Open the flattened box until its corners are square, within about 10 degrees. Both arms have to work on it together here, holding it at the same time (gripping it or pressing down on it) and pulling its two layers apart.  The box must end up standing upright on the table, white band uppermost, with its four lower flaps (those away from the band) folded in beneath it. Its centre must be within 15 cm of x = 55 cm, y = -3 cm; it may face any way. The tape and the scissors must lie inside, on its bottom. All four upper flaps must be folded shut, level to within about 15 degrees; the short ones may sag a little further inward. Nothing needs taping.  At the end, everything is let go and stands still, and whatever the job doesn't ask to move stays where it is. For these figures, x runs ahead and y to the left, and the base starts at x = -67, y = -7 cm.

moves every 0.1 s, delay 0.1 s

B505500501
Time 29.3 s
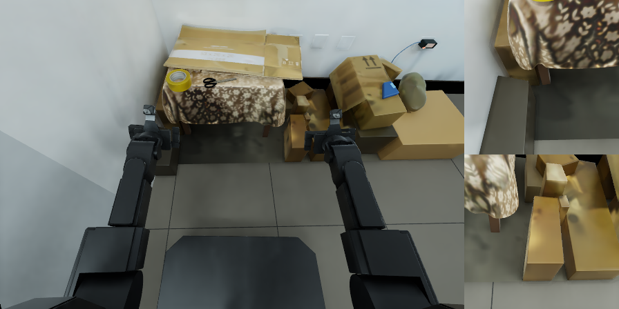C560 R581636349512555583599484496099e583609232 L440632351490553584599514503099e435609233

R500502499 B510500501
R500502499 B515500501
B519500501
B520500501
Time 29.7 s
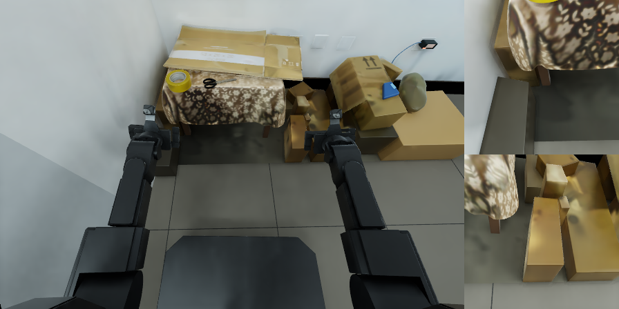C560 R578634351512555583599484496099e581607233 L437630352490553584599514503100e433607235

B521500501
B521500501
B521500500
B521500501
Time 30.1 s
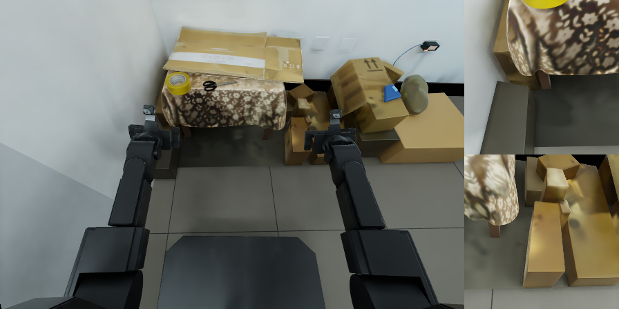C560 R577634350513555583599484496099e580608233 L436630352490553584599514503100e431607235

B520501501
B520501501
B520501501
B520501501
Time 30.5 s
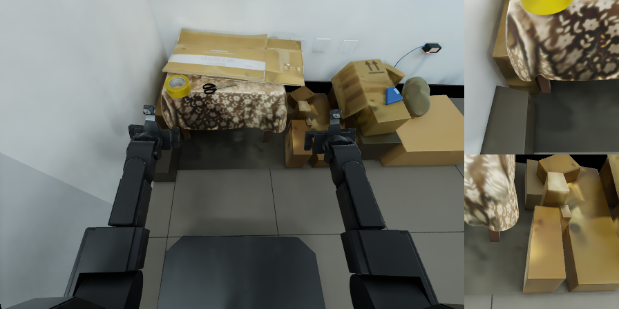C560 R579636354512555583599484496099e583609237 L438632355489553584599514504100e434609238

B521501501
B521501501
B521501501
B521501501
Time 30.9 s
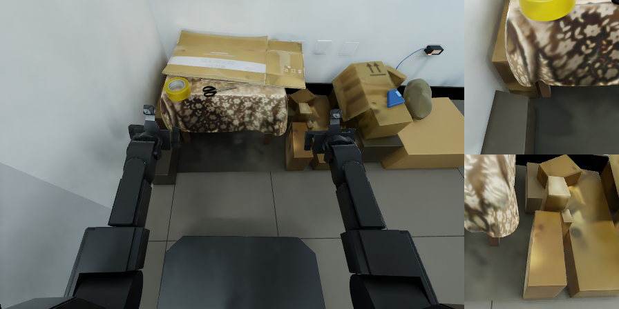C560 R577634350512555583599484496099e580608233 L436630352490553584599514503100e432608234

B520501501
B520501501
B520501501
B520501501
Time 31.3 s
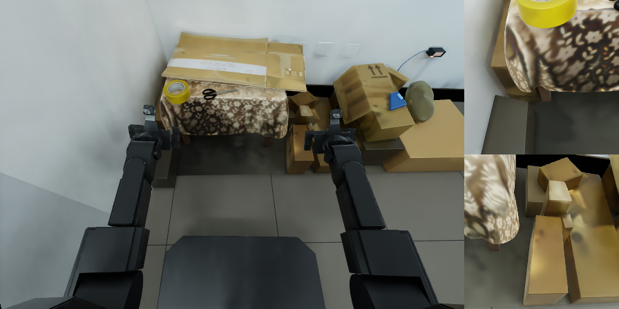C561 R577640347513555583599484496099e579613229 L436635349490553584599514503100e431613231

B521501500
B521501500
B521501501
B521501501
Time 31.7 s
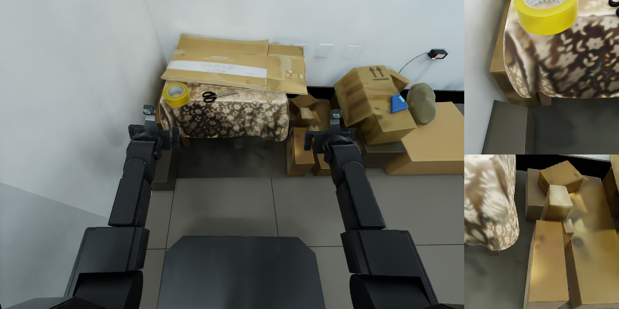C561 R577632346512555583599484497099e580605229 L436628347489553584599514504100e432605229

B520502501
B520502501
B520502501
B520501501
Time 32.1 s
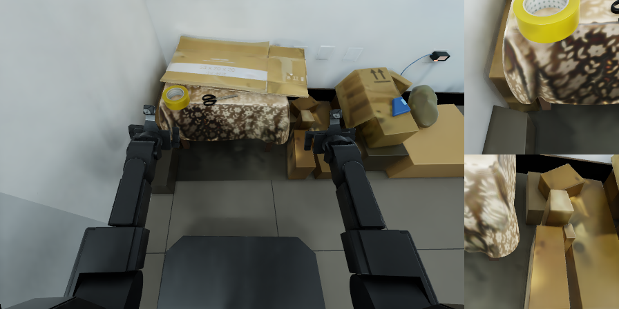C561 R578633352513555583599484496099e581606235 L437629355490553584599514503100e432606237

B521501501
B521501501
B521501501
B521501501
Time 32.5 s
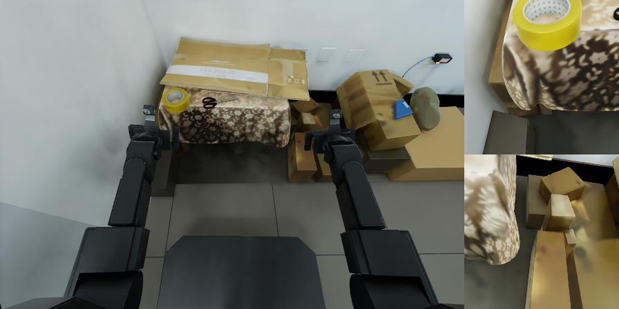C560 R577637349512555583599484496099e579610232 L435633351490553584599514503100e431610233

B520501501
B520501501
B520501501
B520501501
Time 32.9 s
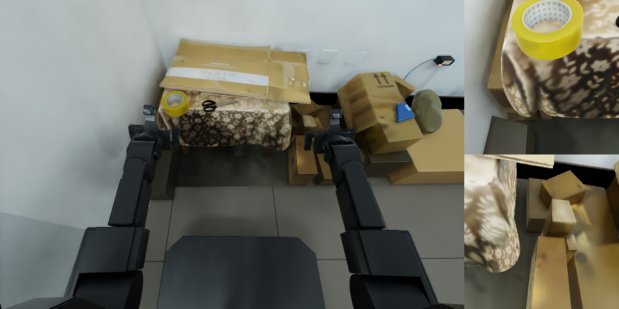C561 R580636351512555583599484496099e583609233 L439632353490553584599514503100e435609235

B521501501
B521502500
B521502501
B521502501
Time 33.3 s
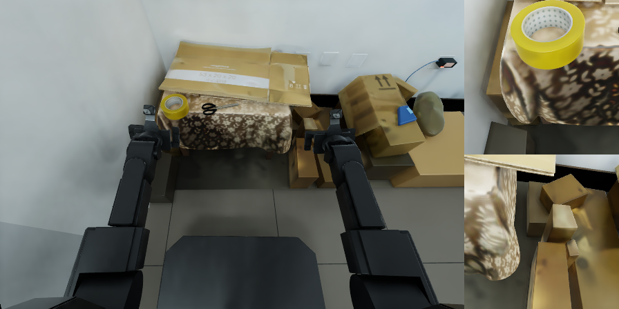C560 R574637351513555583599484496099e577611234 L433633353490553584599514503100e428611235

B520501501
B520501501
B520501501
B520501501
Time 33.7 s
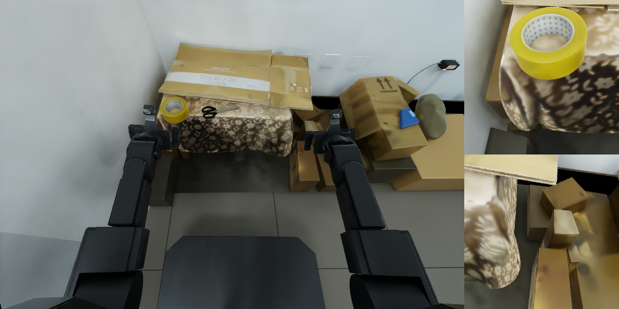C561 R578634348513555583599484496099e580607231 L437630350490553584599514503100e432607232

B521501501
B521501501
B521501501
B521501500
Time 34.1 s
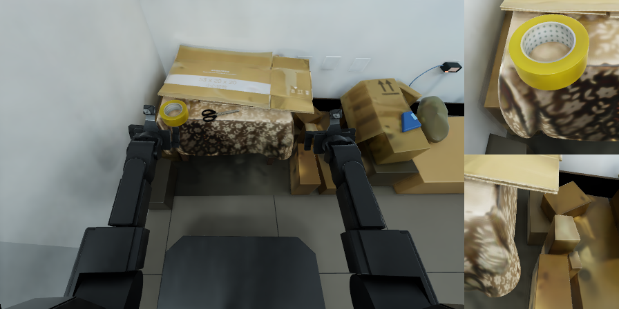C559 R578633352513555583599484496099e580606235 L437629354490553584599514503100e432606237

B520501501
B520502501
B520502501
B520502501
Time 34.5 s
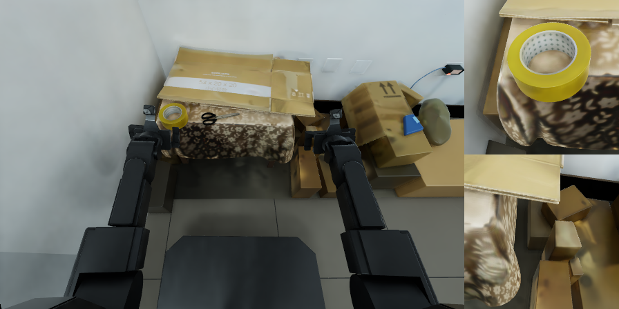C561 R576635349512555583599484496099e579608232 L435631351490553584599514503100e431608233

B521501501
B521501501
B521501501
B521501501
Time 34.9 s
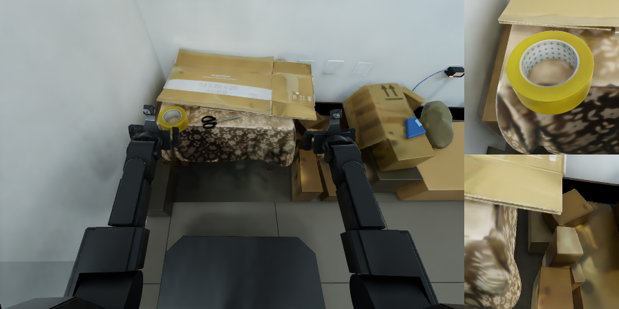C560 R579635351513555583599484496099e581608234 L438631353490553584599514503100e433608235

B520501501
B520501501
B520501501
B520501500
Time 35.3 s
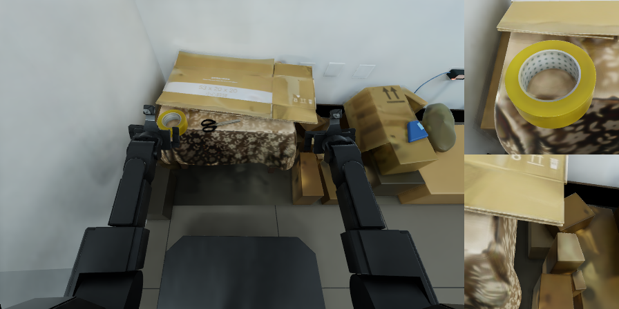C561 R576635348513555583599484495099e578608231 L435631351490553584599514503100e430608233

B521501501
B521501501
B521502501
B521502501
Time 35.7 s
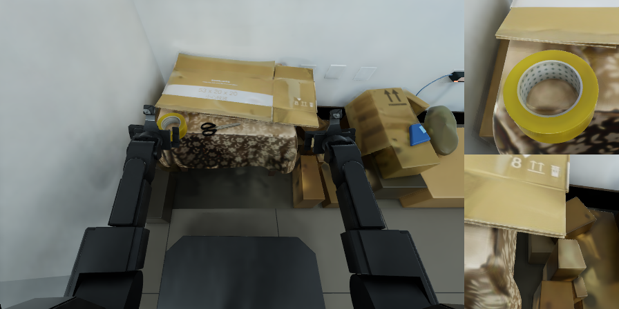C561 R581635353512555583599484497099e585608236 L440631353489553584599514504100e437608236

B520502501
B520501501
B520501501
B520501501
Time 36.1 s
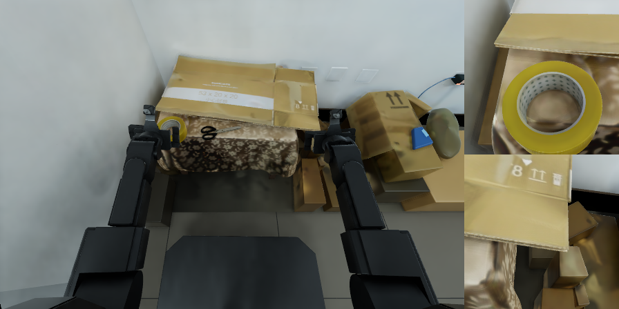C560 R579639348512555583599484496099e582612230 L438635349490553584599514503100e434612232

B521501501
B521501501
B521501501
B521501501
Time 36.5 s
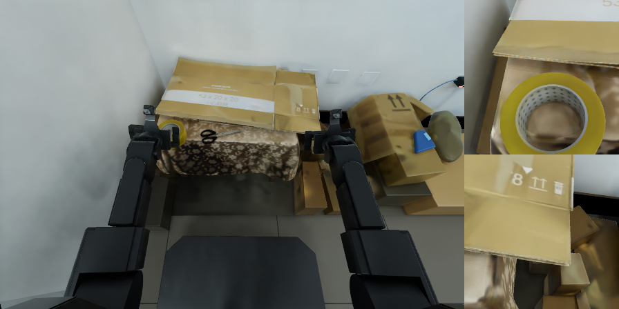C560 R578636353512555583599484497099e581609236 L437632354489553584599514504100e433609236

B520501501
B520501501
B520502501
B520502501
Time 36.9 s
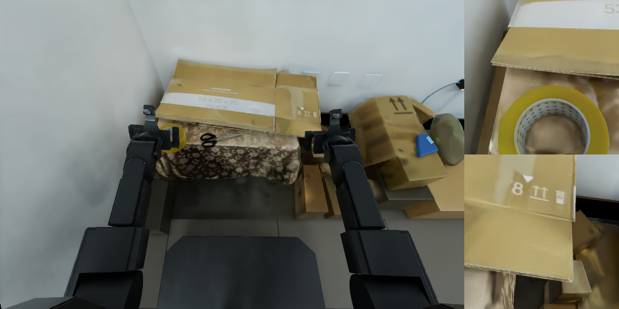C562 R578636348512555583599484496099e581609230 L436632349489553584599514504100e432609231

B521502500
B521501500
B521501501
B521501501
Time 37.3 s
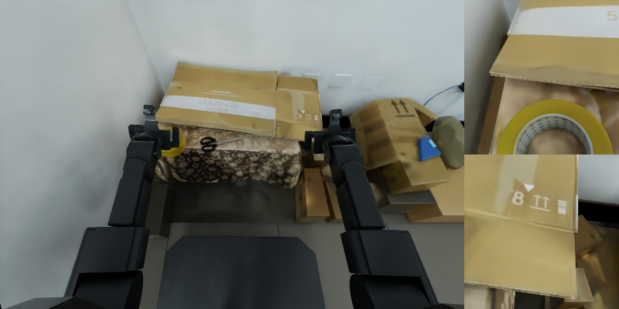C560 R580632347513555583599484495099e581605230 L439628351491553584599514502100e433605233

B521501501
B520501501
B520501501
B520501501
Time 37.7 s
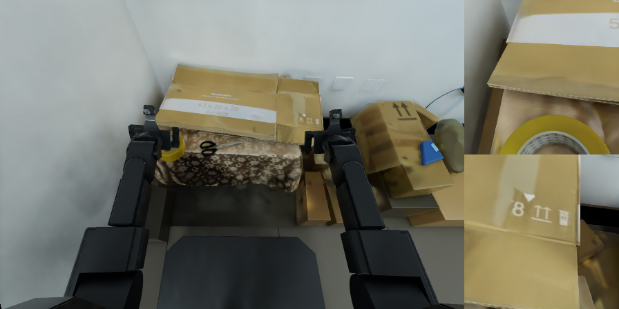C560 R573631350512555583599484496099e576604233 L432627352490553584599514503100e427604234

B520501501
B521501501
B521501501
B521502501
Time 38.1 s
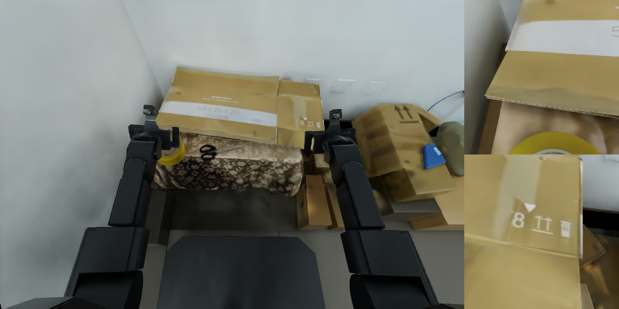C560 R577633348513555583599484496099e579606231 L436629350490553584599514503100e431606232

B521502501
B520502501
B520501501
B520501500
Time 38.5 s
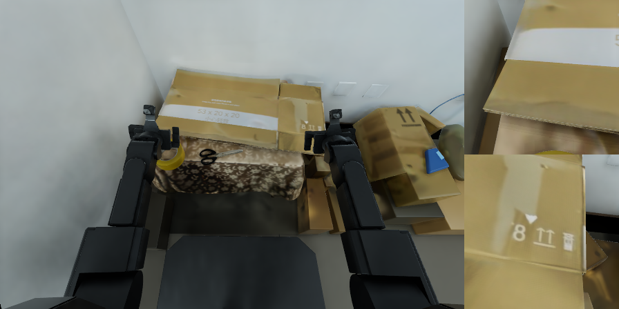C561 R579634347513555583599484495099e581608230 L438630350490553584599514503100e433607233

B520501501
B521501501
B521501501
B521501501
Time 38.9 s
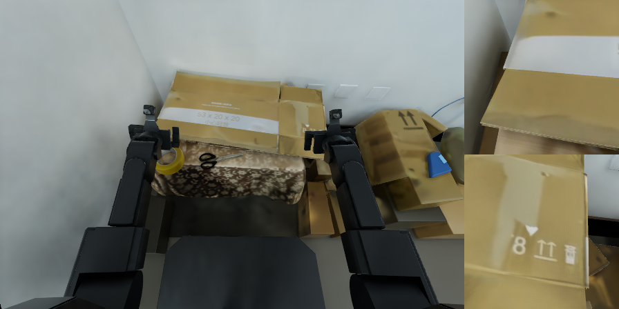C560 R578634350513555583599484495099e580607233 L437630353491553584599514502100e432607235

B521501501
B520501501
B520501501
B520501501
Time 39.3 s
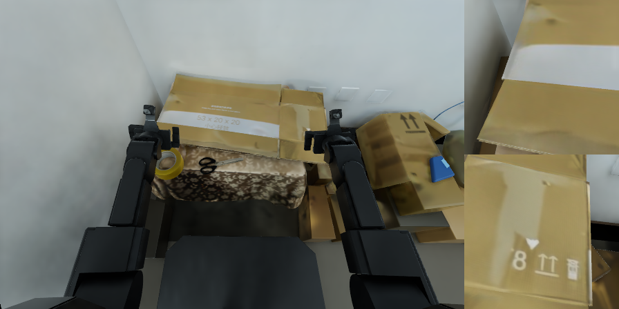C561 R579634348512555583599484496099e582607231 L438630350490553584599514503100e433607232

B520502501
B521502501
B521502501
B521501501
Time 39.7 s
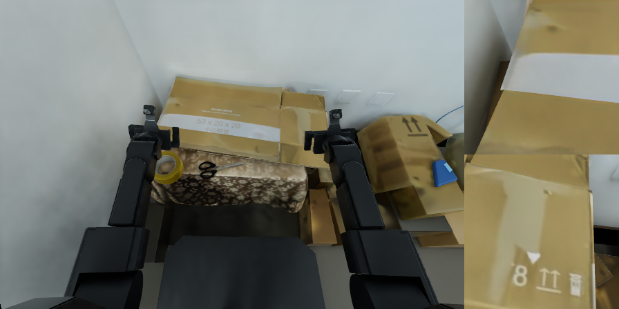C561 R579636349512555583599484497099e582610232 L438632350489553584599514504100e434610233

B521501501
B521501500
B520501500
B515501501
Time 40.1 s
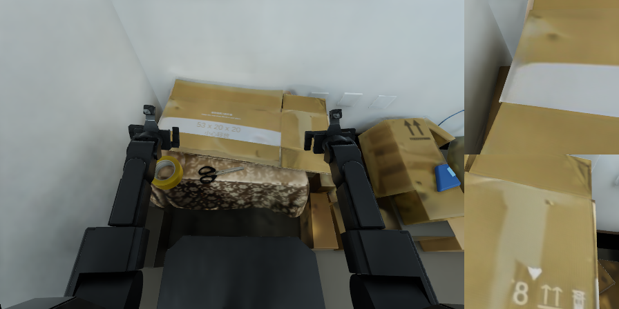C561 R577637345512555583599484497099e581610227 L436633345489553584599514504100e433610227

B510501501
B506501500
hold
hold
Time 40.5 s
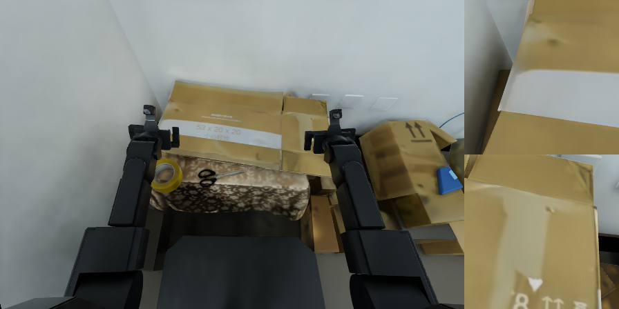C561 R578640348514555583599484495099e579613231 L437636352491553584599514502100e430613235

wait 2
R497497497499496495500 L504500496500505506500
R494494493498492489500 L509499492500510512500
R491490492498490486500 L511497489500512515492
R492492490497490486500 L506497487501512516492
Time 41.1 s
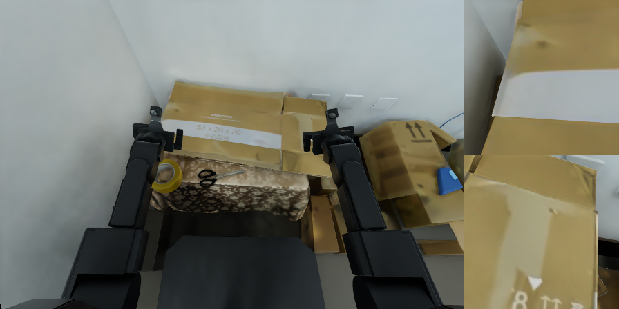C561 R576638347514556582596472503099e582612231 L441636351494552585596525492096e428612234

R491492490498489487500 L508496488501513515492
R491491491498489487500 L509496488500512515500
R492492490497490486494 L509495488501512516494
R491492491498490486494 L511496488501513515500
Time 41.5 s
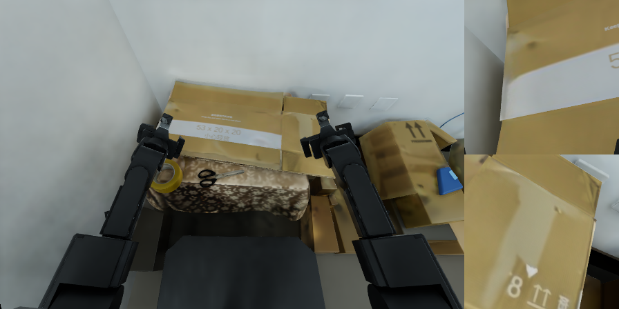C561 R573636344513557581588456517096e588610230 L444635347497550587586545477085e420610231

R490492490498490487500 L510497487501513515494
R491493489498490487500 L509496488501513515500
R491492490498489487500 L510496487500512515493
R491492490497489487500 L510496488500512515495
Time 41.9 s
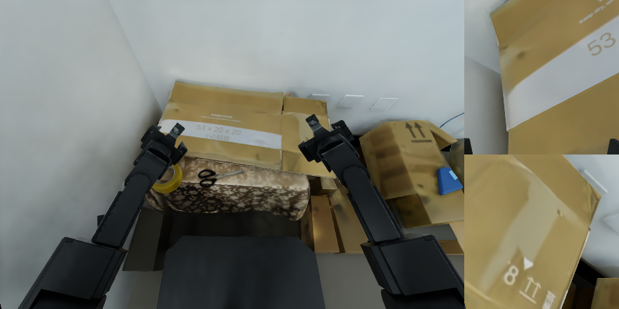C561 R569633340512559580575442531093e593608230 L448634343502549587569562463077e414607231

R492491491498490486495 L512496488501513514493
R491490492499490486495 L510496487501513515500
R490490492498489487500 L510497487500513515494
R491490492498489487500 L511496487500513515500
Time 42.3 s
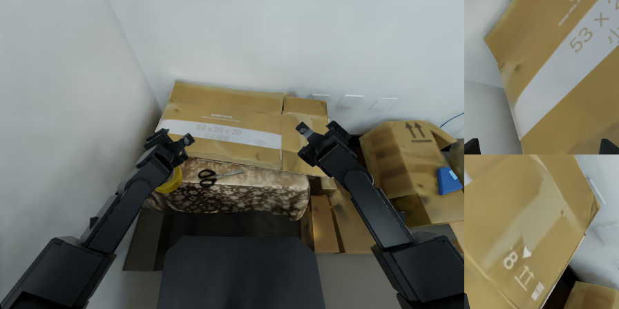C561 R565632336512561578558432544088e599605231 L453634338507550587547575453068e407604231

R492487494499490486500 L511495488501512515494
R491487494499490487500 L511494490502512514500
R489487494499489488495 L511494490501513514493
R491487494499490487495 L510494489501513515500
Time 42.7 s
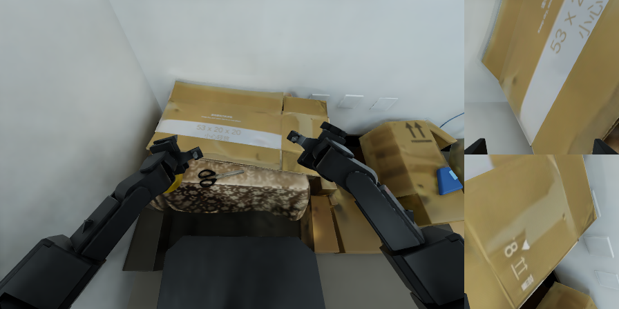C561 R562629332513563577538425555086e603602233 L457635332511552584522582446059e402600233

R492487495500490486500 L510490493502513515494
R490488494499489487500 L512490493502513514500
R485496493499491490493 L514496491502511511492
R479502493499493492493 L516503489501508509494
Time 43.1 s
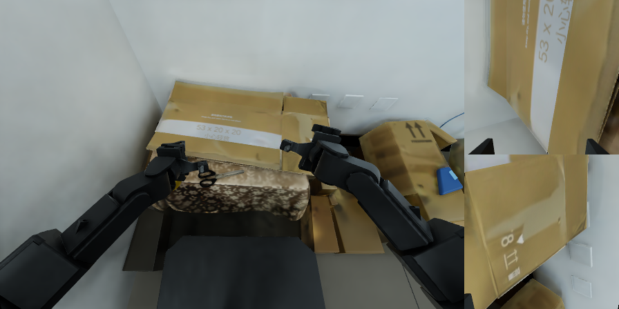C561 R559626330514563577519422560081e606600237 L461634329514554583499584446052e398597236

R471514490498496496486 L518511488500505505489
R465518492499498501490 L520514489501502501493
R463525491497499502500 L519519488
R479520493 L516519489497500499500
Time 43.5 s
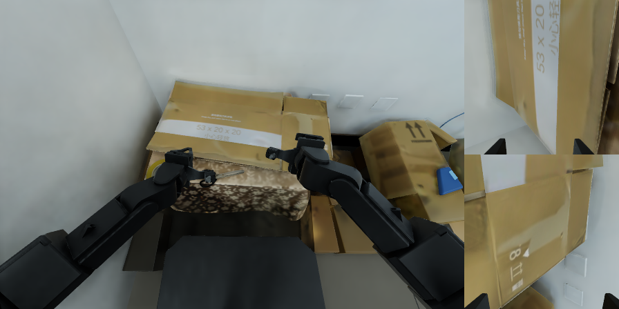C561 R549630328514562577512422561065e601602239 L466636326515552584490586449039e399597237

R479521494498499500493 L512525493496500499500
R475523495499500499493 L509527502
R466528493497499501500 L511532503
R471525494497499501496 L510530507
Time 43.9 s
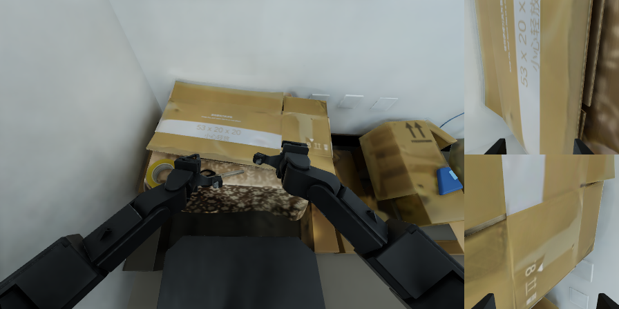C561 R541637327515563577512422561058e594606240 L471644324516553583491585447039e404601237

R485521496 L505524513
R490517498 L502518518
R489514498 L503513515
R491511498500499500500 L504512510
